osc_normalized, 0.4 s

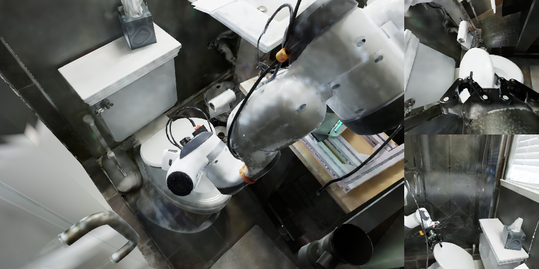R 388 -141 309, -43 -53 -73, -22 85 -49, 59. Camera 601 274 1161, -26 -46 -85, -87 48 0

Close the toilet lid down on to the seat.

[-0.061, 0.225, -0.288, -0.162, -0.010, -0.012, -0.28]
